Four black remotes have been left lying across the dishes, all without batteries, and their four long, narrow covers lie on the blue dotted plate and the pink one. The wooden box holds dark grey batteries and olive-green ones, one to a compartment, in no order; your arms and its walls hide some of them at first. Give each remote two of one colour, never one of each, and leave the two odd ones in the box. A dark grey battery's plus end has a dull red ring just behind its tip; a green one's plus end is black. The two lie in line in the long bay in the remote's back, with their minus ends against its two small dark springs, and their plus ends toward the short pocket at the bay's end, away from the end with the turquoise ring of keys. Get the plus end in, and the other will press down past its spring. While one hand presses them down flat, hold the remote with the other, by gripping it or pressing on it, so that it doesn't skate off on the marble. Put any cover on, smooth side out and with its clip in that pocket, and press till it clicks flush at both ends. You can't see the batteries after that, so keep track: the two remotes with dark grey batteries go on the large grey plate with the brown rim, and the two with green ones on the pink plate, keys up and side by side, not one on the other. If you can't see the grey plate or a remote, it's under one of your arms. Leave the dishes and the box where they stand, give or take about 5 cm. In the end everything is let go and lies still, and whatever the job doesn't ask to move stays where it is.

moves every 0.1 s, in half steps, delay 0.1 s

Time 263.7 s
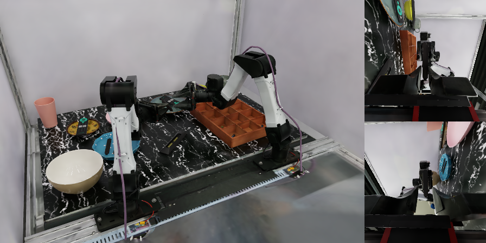C530 R490634526400501494501600500039 L482634516549503587500400503016

R470496486
R470494491
R476492496
R476490499
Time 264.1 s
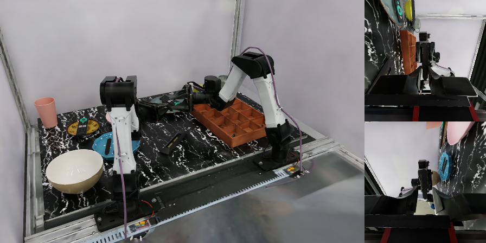C530 R487635523400502493502600500039 L482634516549503587500400503016

R474488500
R473486499
R470486498
R472486497
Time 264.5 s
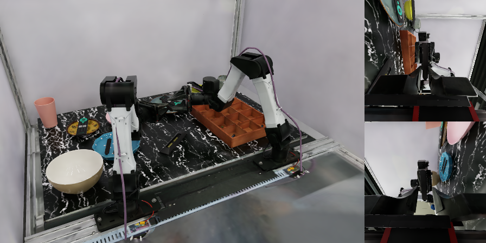C530 R485635522400502493502600500039 L482634516549503587500400503016

R472486500
R477488500
R483488504
R485488504
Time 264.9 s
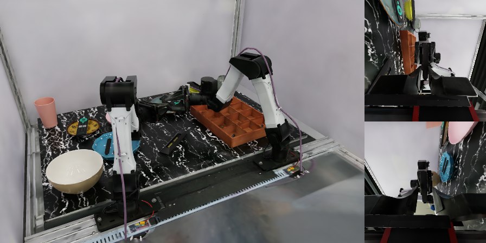C530 R483635521400502494502600500039 L482634516549503587500400503016

R487488506
R487488506
R487488506
R490490503
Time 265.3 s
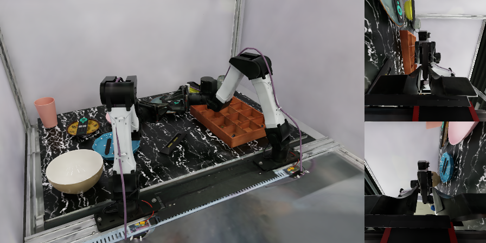C530 R482634522400501494501600501039 L482634516549503587500400503016

R493496501
hold
hold
hold
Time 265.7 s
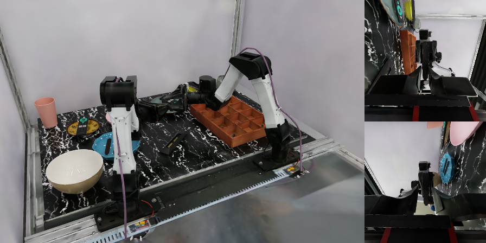C530 R482634522400501493501600500039 L482634516549503587500400503016

hold
hold
R500498500501500502466
R500498500501500502466
